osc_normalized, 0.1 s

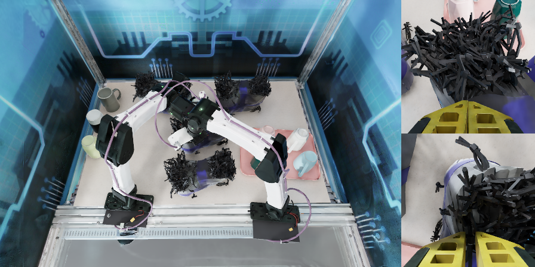R 238 50 202, 27 14 -95, 72 62 30, 7. L 330 4 193, -3 -78 -63, -100 5 -3, 0. Camera -197 -9 963, 50 3 -86, 7 -100 0

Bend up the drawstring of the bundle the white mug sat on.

[0.003, -0.002, -0.001, -0.007, 0.001, 0.000, 0.95, 0.000, 0.000, 0.000, 0.000, 0.000, 0.000, 1.00]
